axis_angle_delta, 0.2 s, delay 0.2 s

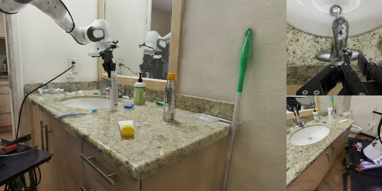R 749 -171 147, 20 -9 -98, 44 90 1, 19. Camera -280 -836 224, 91 38 -16, 39 -92 4

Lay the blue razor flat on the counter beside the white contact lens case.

position: 3.8 9.4 3.8; rotation: -0.45 -0.82 0.35 15.5; gripper: 5.9
